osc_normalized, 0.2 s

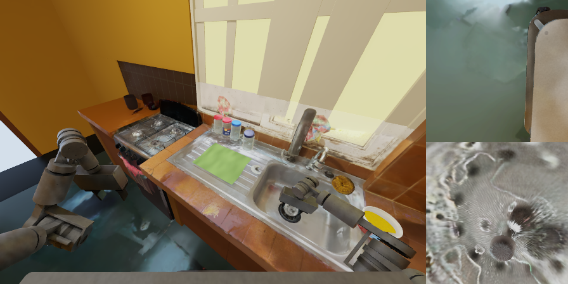R 486 -424 37, 13 -7 -99, -50 -87 0, 72. L 402 401 292, -2 -2 -100, -2 -100 2, 82. Base. Camera 71 2 809, 80 0 -60, 0 -100 0

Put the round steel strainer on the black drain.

[0.000, 0.001, -0.004, 0.000, 0.000, 0.000, -1.00, 0.000, 0.000, 0.000, 0.000, 0.000, 0.000, -1.00, 0.000, 0.000, 0.000]
